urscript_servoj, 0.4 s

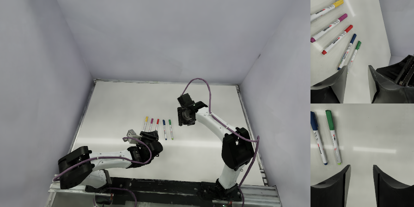R joints 32 105 82 -47 9 21, 345 -120 104, 36 4 -93, 10 -99 0, 38. L joints -63 80 35 -1 -57 -107, 257 59 124, 91 2 -41, 39 -37 84, 33. Camera -118 25 978, 57 4 -82, 5 -100 -1
servoj([0.5539, 1.8405, 1.4398, -0.8200, 0.1501, 0.3672]) # right
rq_move(144) # right
servoj([-1.1041, 1.3883, 0.6177, -0.0175, -0.9946, -1.8722]) # left
rq_move(159) # left

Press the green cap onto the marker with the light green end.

servoj([0.5419, 1.8057, 1.3814, -0.8046, 0.1273, 0.3178]) # right
rq_move(143) # right
rq_move(161) # left
